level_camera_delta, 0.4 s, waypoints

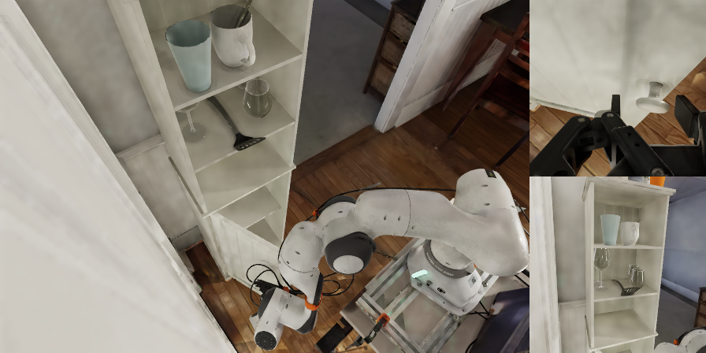R 66 1397 316, 18 79 59, 95 1 -30, 55. Camera 1396, 0 85 53, 100 0 0

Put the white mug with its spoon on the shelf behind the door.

R496329481502497498501
